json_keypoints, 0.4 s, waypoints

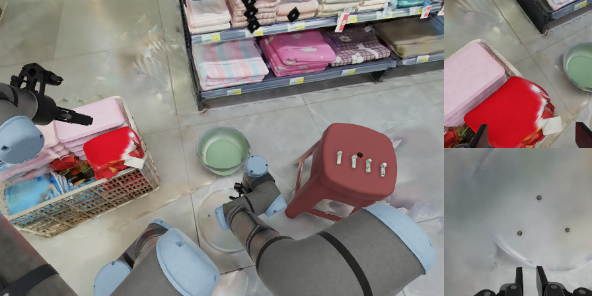R 437 -54 159, 0 -1 -100, 3 100 -1, 18. L 374 486 604, 48 0 -88, 0 -100 0, 87. Camera 87 -38 1171, 47 14 -87, 28 -96 0
{"right": {"points": [436.8, -53.5, 278.6, 436.6, -73.2, 158.8, 437.7, -35.7, 158.5]}, "left": {"points": [316.8, 486.3, 709.2, 374.4, 432.5, 604.1, 374.1, 539.6, 603.7]}}

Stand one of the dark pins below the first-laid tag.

{"right": {"points": [422.9, -62.3, 144.0, 422.8, -81.7, 24.1, 423.9, -44.5, 23.9]}}
